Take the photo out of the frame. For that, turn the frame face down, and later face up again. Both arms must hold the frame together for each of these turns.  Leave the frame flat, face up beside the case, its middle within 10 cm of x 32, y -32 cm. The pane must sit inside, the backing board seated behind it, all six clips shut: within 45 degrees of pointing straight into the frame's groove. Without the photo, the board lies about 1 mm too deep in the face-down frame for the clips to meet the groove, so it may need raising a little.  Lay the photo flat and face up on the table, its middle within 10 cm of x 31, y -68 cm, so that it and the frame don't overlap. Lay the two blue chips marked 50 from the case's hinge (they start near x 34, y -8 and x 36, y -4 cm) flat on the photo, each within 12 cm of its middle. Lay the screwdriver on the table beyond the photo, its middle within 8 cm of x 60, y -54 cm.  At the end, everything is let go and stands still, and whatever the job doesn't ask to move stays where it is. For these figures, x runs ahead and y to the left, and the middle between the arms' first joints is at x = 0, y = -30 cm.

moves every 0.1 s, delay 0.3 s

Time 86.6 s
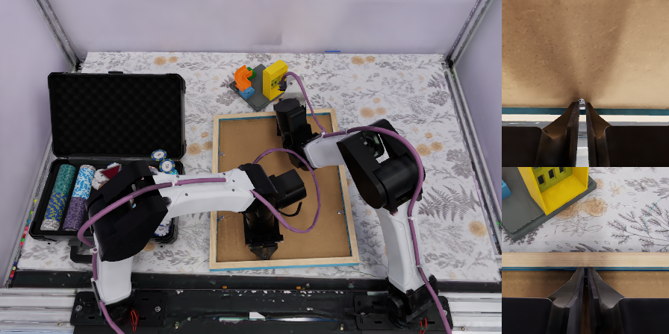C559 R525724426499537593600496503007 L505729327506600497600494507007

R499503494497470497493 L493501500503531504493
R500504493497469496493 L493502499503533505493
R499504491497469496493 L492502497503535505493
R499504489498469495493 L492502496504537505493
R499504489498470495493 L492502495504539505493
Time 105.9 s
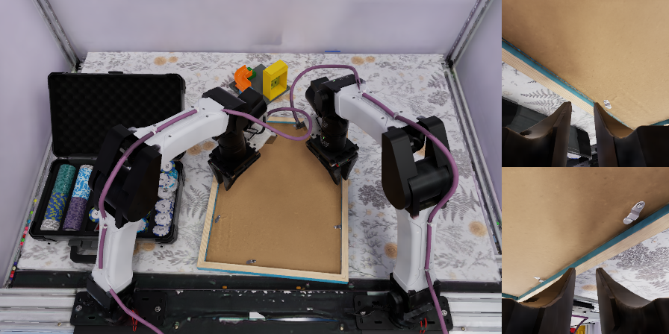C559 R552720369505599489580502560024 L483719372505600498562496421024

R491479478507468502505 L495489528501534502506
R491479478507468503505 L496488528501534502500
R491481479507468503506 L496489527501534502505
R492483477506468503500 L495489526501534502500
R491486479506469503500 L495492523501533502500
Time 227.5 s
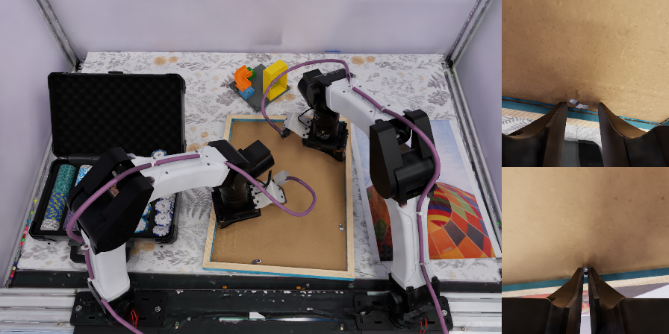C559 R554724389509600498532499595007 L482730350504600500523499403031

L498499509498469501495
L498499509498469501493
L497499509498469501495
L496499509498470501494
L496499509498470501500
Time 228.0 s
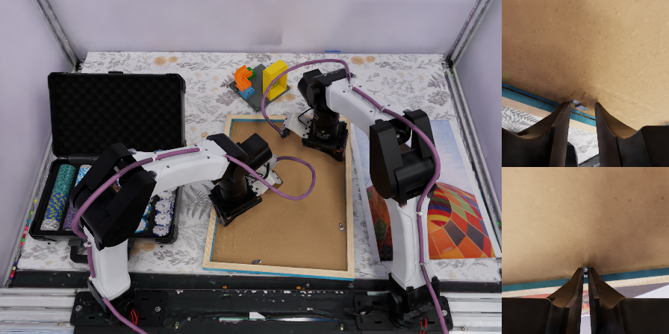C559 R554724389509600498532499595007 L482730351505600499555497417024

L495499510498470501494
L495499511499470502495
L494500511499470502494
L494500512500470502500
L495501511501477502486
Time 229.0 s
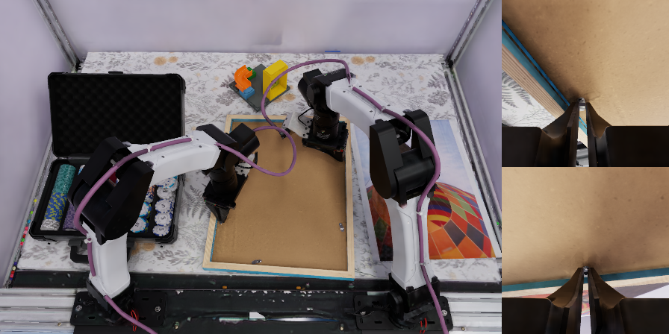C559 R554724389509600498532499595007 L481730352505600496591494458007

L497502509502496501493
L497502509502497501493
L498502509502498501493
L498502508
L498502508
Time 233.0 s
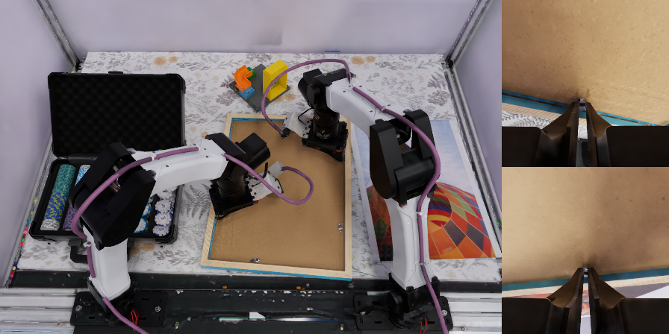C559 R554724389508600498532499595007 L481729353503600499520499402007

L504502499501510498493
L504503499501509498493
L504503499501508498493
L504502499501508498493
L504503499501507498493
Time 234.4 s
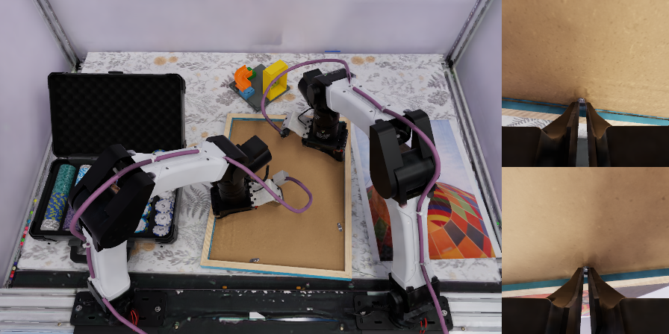C559 R553724389508600498532499595007 L481729354503600501511500401016

L504477496500506499500
L504467496500505499500
L504458496499505499500
L503462496500504499500
L501469494499504499500
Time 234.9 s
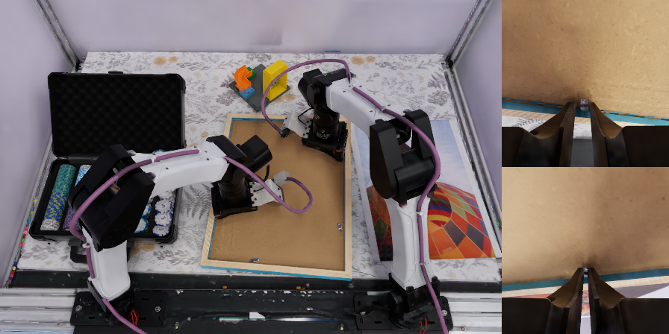C559 R553724389508600498532499595007 L481729354503600501509500400016

L498476491499503499500
L498478491499503499500
L500478493500503498500
L501478493500503498500
L502480494500503498500
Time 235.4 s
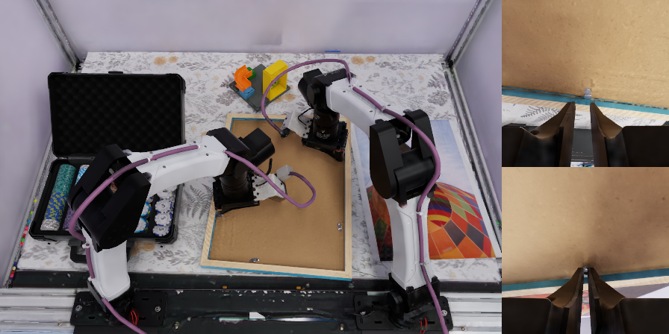C559 R553724389508600498532499595007 L482725355503600501508500400015

L502486495
L499495496
L498501497
L498503499
L500503500
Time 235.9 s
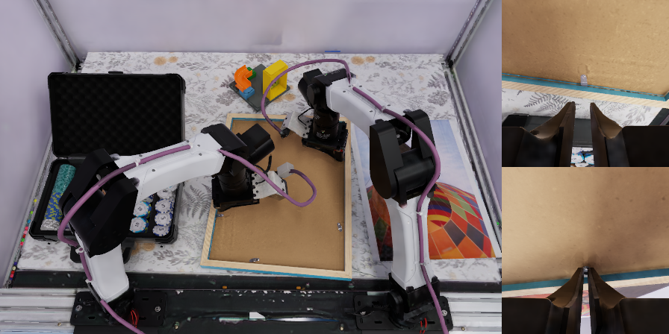C559 R553724389508600498532499595007 L483718354506600501506501400015

L500503501
L500503501
L500503501
L500503501
L500503501
L500503501
L500502501
L500502501
R500503500499500501493 L490501507
R500506500498500502493 L479500513
R500508499497500503493 L469498518500501501500
R499511499497500504493 L461497521
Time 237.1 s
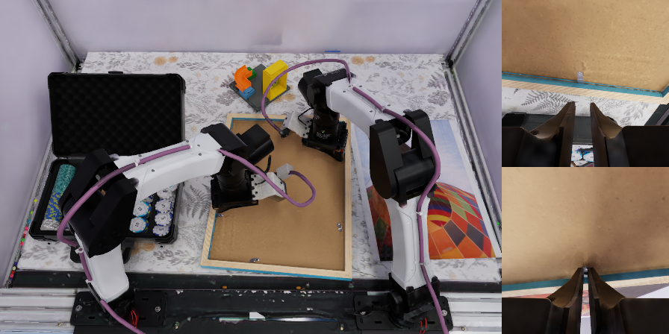C559 R553724389508600498532499595007 L482718353505600500505500400015

R497509499497499504514 L459495521500502501506
R497508499497499504510 L460492520500503501506
R497508498496499504509 L467490525501504501507
R497508499497500504500 L473490530501504501500
R497496499497500504500 L485490536501504501505
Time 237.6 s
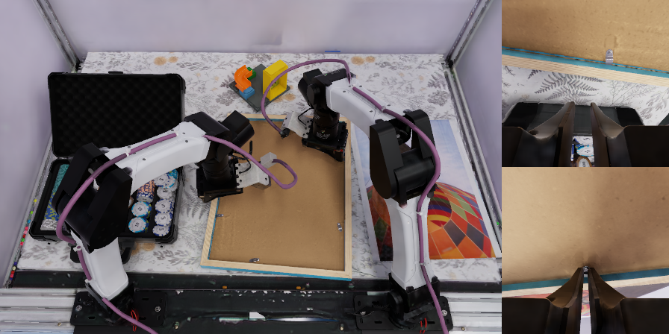C559 R553724389508600498531499595018 L471719362504600500506500400020

R497485499497500504500 L493493542501504501500
R497476499497500504500 L497499542499503502506
R497472499497500504500 L497501540498503502500
R498481496496500504500 L500500538498502503506
R498491494496500504500 L504500536498502502500
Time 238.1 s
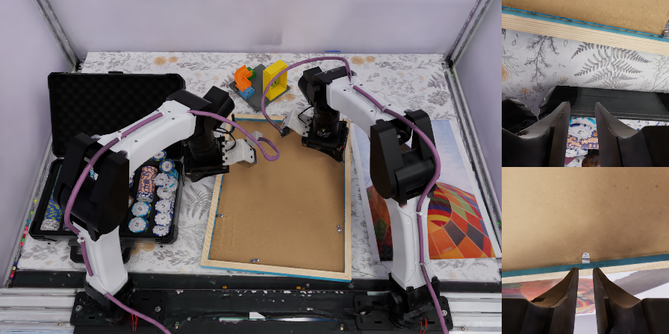C559 R553720390508600499531499595017 L467717377505600502504502400027

R509498487496500504500 L513503528498502503505
R519500483497499504500 L520506520498501503500
R529500477497499504500 L526509513497501503500
R531500479499499505500 L531509508497500503500
R529502480500498505505 L536509505498500503500
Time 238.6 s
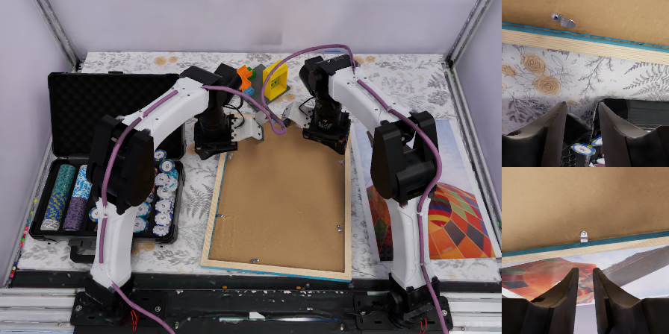C559 R556715387509600496531501595017 L472719393505600502501502400034

R527505478500497505506 L536509503498499503500
R520507473500496505507 L521505499498497503500
R513508468501496505500 L507502496498497503500
R503509465501496505505 L496498493497496504500
R496510463501497505500 L494496495498496503500
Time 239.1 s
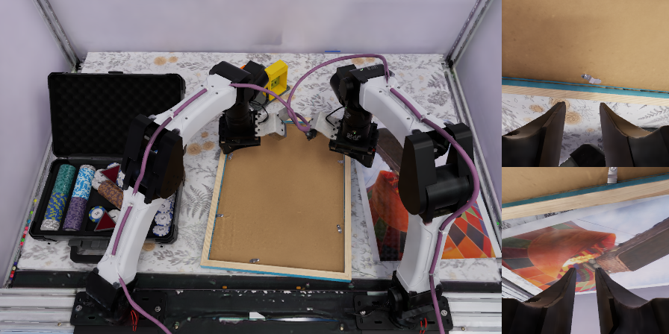C559 R570712376508600495531502595023 L488723399506600502497502400034

R491511463501497504506 L495496497499497503500
R488512462500498504500 L495498497499497503500
R482513462500498504505 L496499498500498502500
R479514463499500504500 L497499500
R470517468499500504505
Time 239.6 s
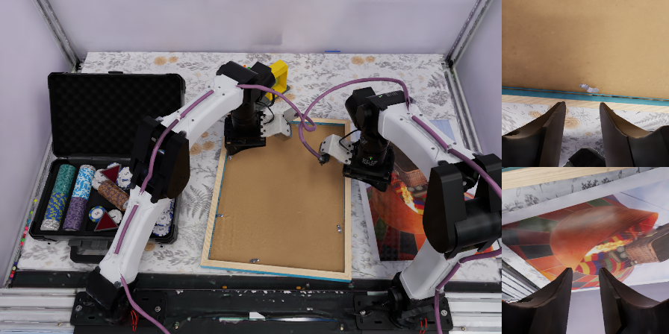C559 R572712360508600497527500596031 L487723397504600500499500400034

R463519473498501504500
R460521480498502504500
R462521485498503504500
R467520488498504504500
R476518491497505504500
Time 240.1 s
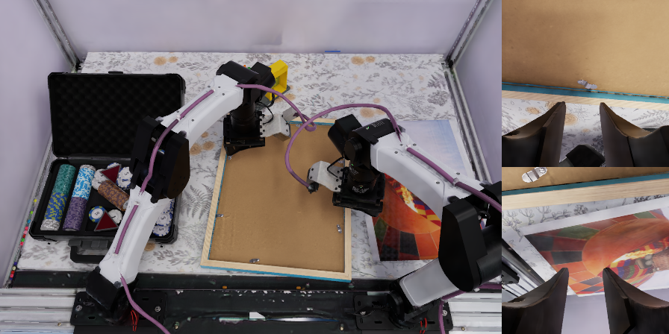C559 R563714348508600500521499598036 L487723397503600500500500400034

R479519492496505503500
R481519491495504503500
R480520490494503502500
R482519491494502502500
R483519491494502502500
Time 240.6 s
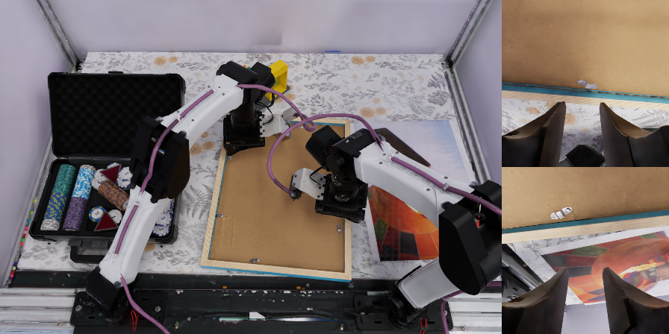C559 R555715346507600503523496597036 L486723397502600500500500400034

R484518492494502502500
R483517492495502503500
R484517492495502503500
R486516493495502503500
R489515494494502502500
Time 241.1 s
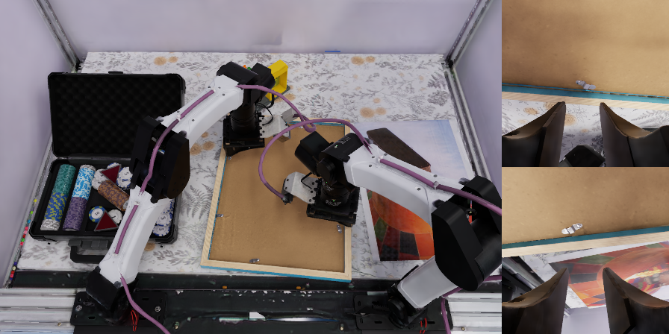C559 R552717345507600502523496597036 L486723397502600500500500400034

R492515494494502502500
R492515494494501502500
R492514494494501502500
R492514495494501502500
R493512495495501502500
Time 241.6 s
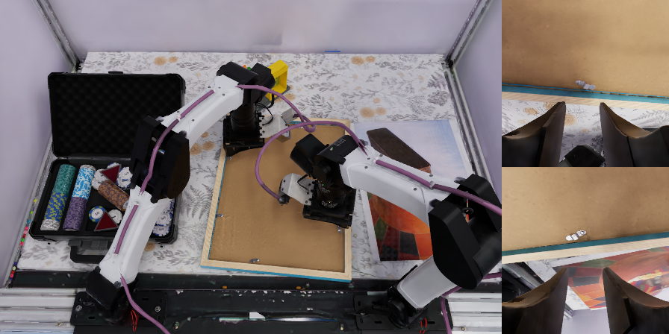C559 R550717344507600503524495597036 L486723397502600500500500400034

R495508496496500502500
R497504496
R499502497
R500501498
hold
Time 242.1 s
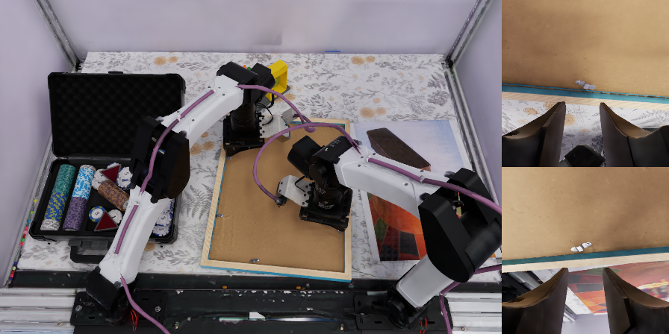C559 R548720343505600499525500597036 L486723397502600500500500400034

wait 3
R500504499501499499500 L502504498499501500500
R498509498 L504508496498502500500
R498509498 L504508496
R499510501 L505511497
R499509504 L506513498
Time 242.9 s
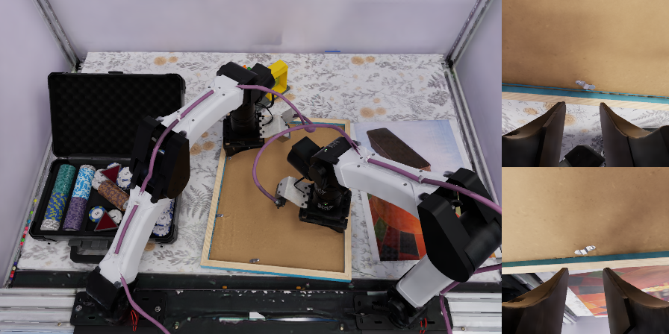C559 R548722342505600498524501597036 L486724396502600499500499400034

R500510504 L506515499
R500509503 L507514500
R500509503 L508513501
R500508504 L509513502
R500509504 L509513502501502498500
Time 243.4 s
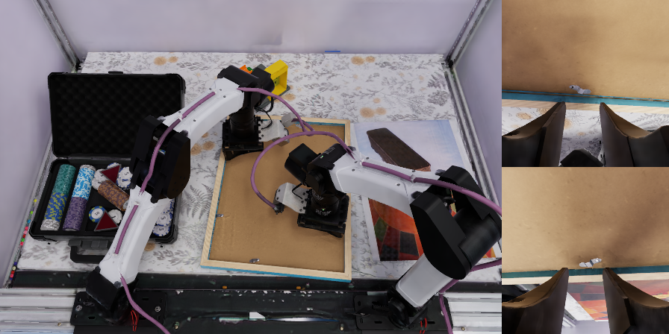C559 R548726342506600497523502597036 L485727395500600497500497400034

R501506503 L509513502
R500505503 L509513502
R501505503 L509513502
R501504504 L509513502
R500504503 L509512502
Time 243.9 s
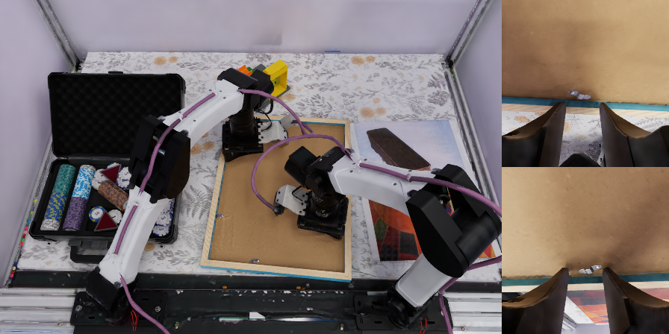C559 R548727342506600497523502597036 L485727395501600498500498400034

R500504503 L508512502
R500504503 L508512502
R500504503 L508512501
R500504503 L508512501
R500504503 L508512501
R500504503 L508512502
R500504503 L507512501
R500504503 L507512501
R500504503 L507512502
R500504503 L508512501
R499504503 L510509501
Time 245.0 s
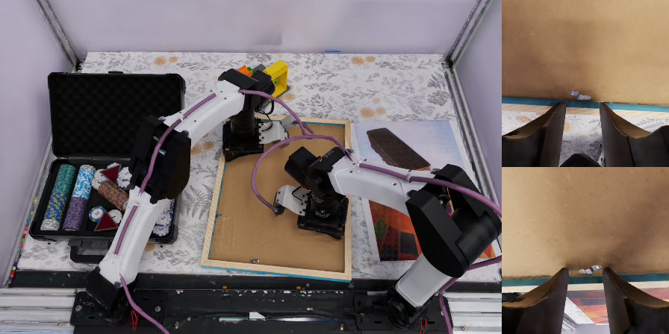C559 R548727342506600497524501597036 L485727395500600499500499400034

R499504503 L513506501
R500504503 L513509501
R500504503 L513513501
R499501503 L507515500
R499500503 L504514500
R499500503 L504514500
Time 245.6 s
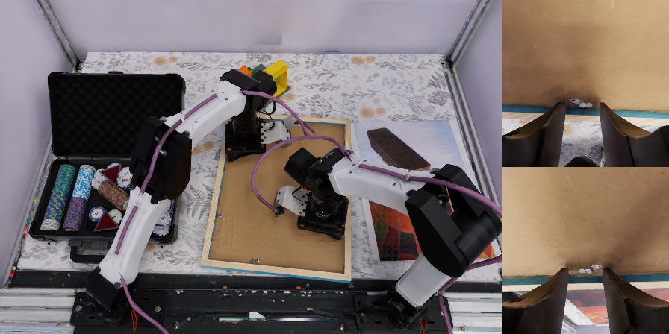C559 R548728342506600498524501597036 L488728395502600500499500400034

R499500503 L504514500
R499500502 L504514499
R499500502 L504514499
R499500502 L504513500
R499501502 L504513499
R499500502 L504513499
R499501502 L504513500
R499501502 L504513499
R499501502 L504512499
R498501502 L504512499
R498501502 L504512499
R499501502 L504512499
R499501502 L504512499
R499501502501503500500 L504509500498496500500
R499501501501506500500 L503506501499491500500
R500501501501510500500 L503503502499487500500
R501501501501512501500 L501500501499485500500
R501501502501517501496 L501500501498480500500
R501501502500522500500 L499501499497476501500
R501500502500526500495 L498501499497473501494
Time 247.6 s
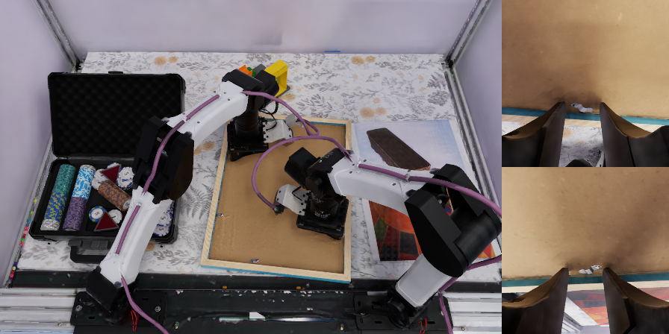C559 R547728342505600498529500596036 L489728397502600501506501400034

R501500501500528499500 L495502497496471501494
R502500501499528499494 L493502498495469502491
R503500501499529499495 L492502499495468502495
R504500501499529499493 L491502500495467502493
R504500500499529499500 L488502499495467502500
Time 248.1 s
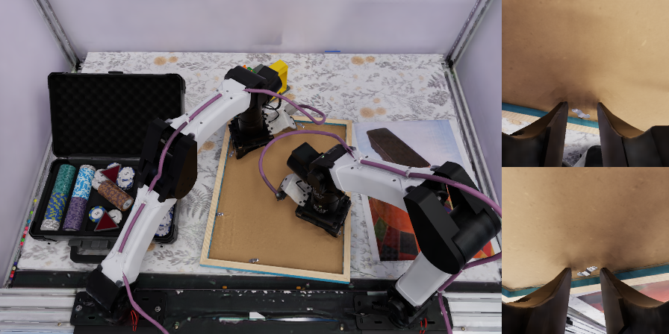C559 R547728343504600500553498585030 L491728397503600502530501405028

R505500500499529499494 L487502499495467502494
R505500500498529499500 L486502498496467501500
R506500499498529499494 L485502498495467502493
R506500498498529499500 L484503498495467502495
R506501497497529498494 L485502499495467502493
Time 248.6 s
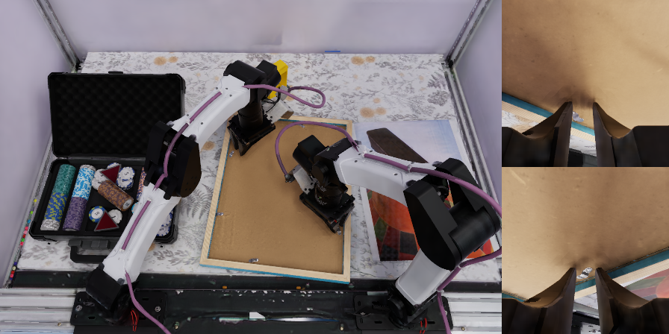C559 R548728345503600501577497563020 L492728399505600503560500420019

R506501496497529498500 L484503498494467502500
R506502495497521498485 L485505498495475503486
R505503495497514499487 L486506497495482503488
R504501494497507498492 L487506496495489504495
R505501494497507498492 L488506495496492504500
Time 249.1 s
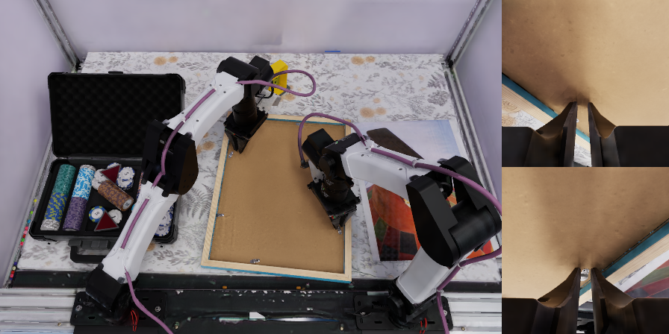C559 R549728346503600501593497536008 L491728400505600503582497443005

R504501494497504498493 L488506495496494504500
R504502494497503498493 L488506495496495504500
R504501494497503498493 L487506496496495504500
R504501494497503498493 L487506496496495504500
R504501494497502498493 L488506495496496504500
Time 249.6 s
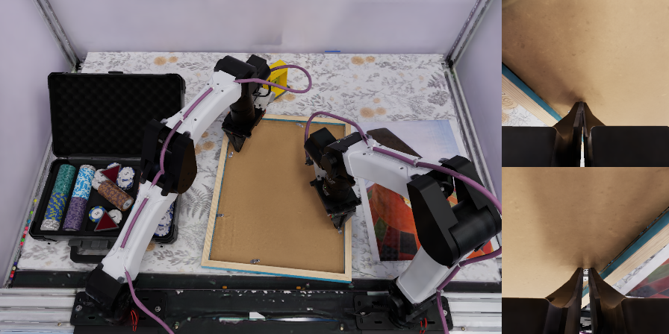C559 R549728346503600500595497532008 L490728400506600503585497448000

R504501494497502498493 L488506495496497504500
R504502494497502498493 L489506495496498504500
R504502494497502498493 L489505495496499504500
R504502494497502498493 L489505495496499504500
R504502494497502498493 L490505496497500504500
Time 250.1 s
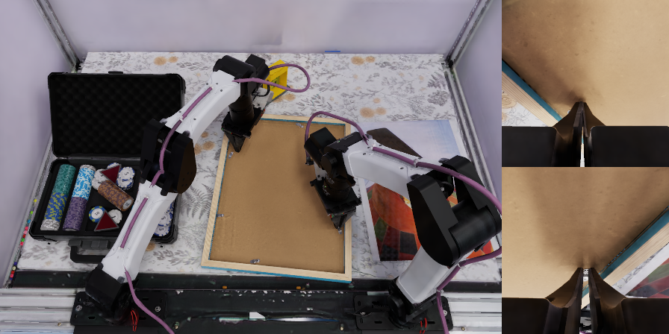C559 R549728346503600500595497531008 L490728400506600502587496451000

R504502494497502498493 L491505497497500504500
R504502494497502498493 L491505497497500504500
R504502494497502498493 L491505497498500504500
R504502494497502498493 L492505497498500504500
R504502494497502498493 L492505497498500504500
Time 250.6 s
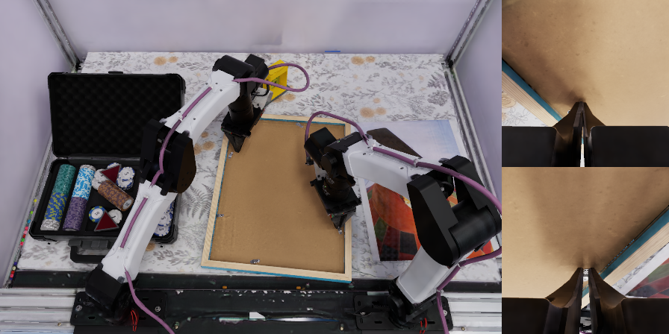C559 R549728346503600500595497531008 L490728400506600502587495451000

R504502494497502499493 L492504498498500504500
R504502494497502499493 L492504498498500504500
R504502494497502499493 L492504498498501504500
R503502494497502499493 L492504498498501503500
R503502493497502499493 L492504498499501503500
R503502493497502499493 L492504498499501503500
R503502493497502499493 L493504498499501503500
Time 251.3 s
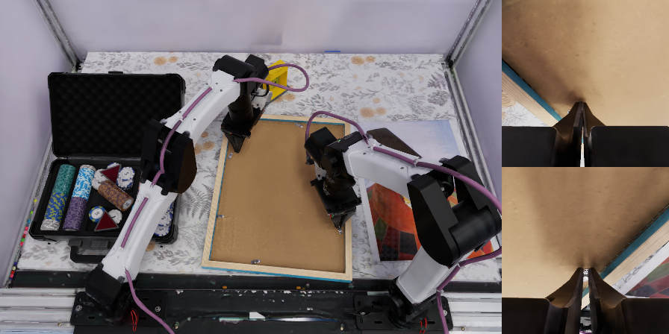C559 R549728346503600500595497531008 L490728400506600501588495452000

R503503493497502498493 L493503499499501503500
R503503493497502498493 L493503499499501503500
R503503493497502499493 L493503499499501503500
R503503493496502499493 L493503499499501503500
R503503493496502499493 L493503499499501503500
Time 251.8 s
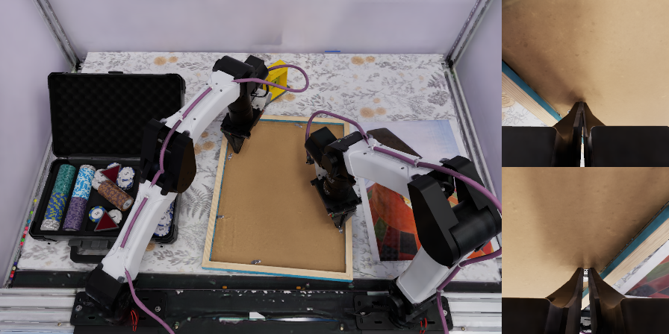C559 R550728347503600501595497531007 L490728400506600501588495452000

R503503493497501499493 L493503499499501503500
R503503493497501499493 L493503499499501503500
R503503493497501499493 L493503499499501503500
R503503493497501499493 L493503499499501503500
R503503493497501499493 L493503499499501503500
R503503493497501499493 L494501499499501503515
R503503493497501499493 L495500499499501503515
R503503493497501499493 L495500499499501503514
R503503493497501499493 L496500500500501503500
R503503493497501499493 L495491500502501502500
R503503493497501499493 L495483501504501501500
R503503493497501499493 L495476500505501500500
R503503493496501499493 L496470501505501500500
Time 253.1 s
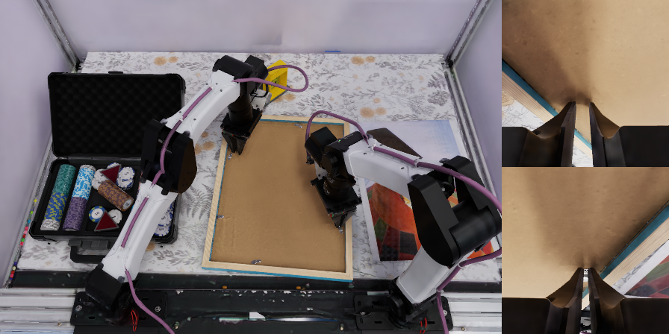C559 R550728347503600501595497531007 L490728399505600500588495452014

R503503493496501499493 L496470502505501500500
R503502492496501499493 L497471503505501500500
R503501492497501499493 L498474502506509500500
R503501493497501499493 L498475502506517500500
R503501493497501499493 L498476502506524500500
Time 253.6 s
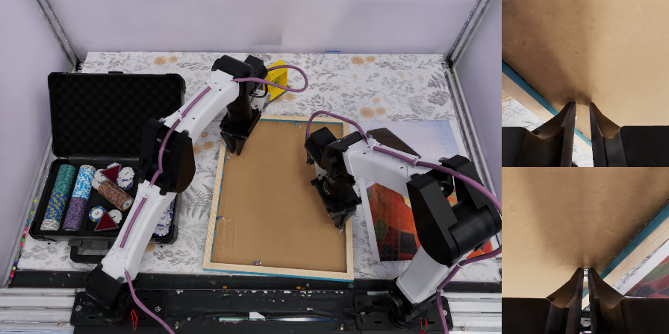C559 R550728347504600501595496531007 L489727399504600499588496452014

R503501493497501499493 L499476501506528500500
R503501493497501499493 L499476500506531500507
R503501493497501499493 L500477500506532500507
R503501493497501499493 L502477500506533500508
R503501493497501499493 L503477501506534499500
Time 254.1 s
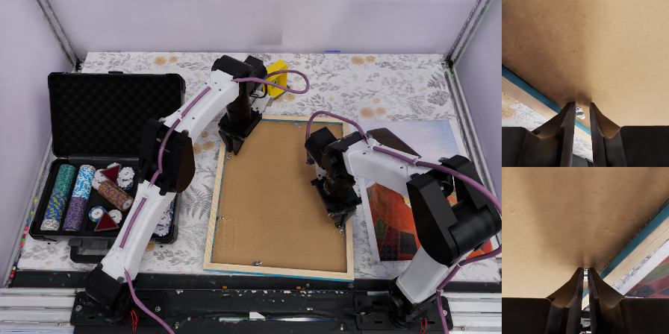C559 R550728347504600501595496531007 L487728398504600498578496437016

R503501493497501499493 L502478502506534499505
R503501493497501499493 L501478503506534499500
R503501493497501499493 L501479504507533499506
R503501493497501499493 L501479504507533499500
R503501493497501499493 L502480505507534498500
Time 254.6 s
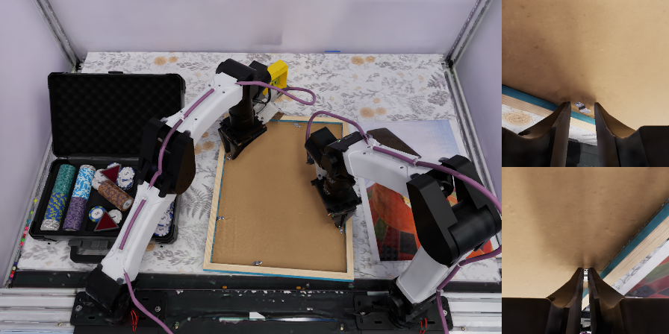C559 R550728347504600501595496531007 L486728396502600495553495415025

R503501493497501499493 L502480507507534498500
R503501493497501499493 L502481506507533498500
R503501493497501499493 L502482506506532498500
R503501493497501499493 L503482507507525497500
R503501493497501499493 L504482508507517497500
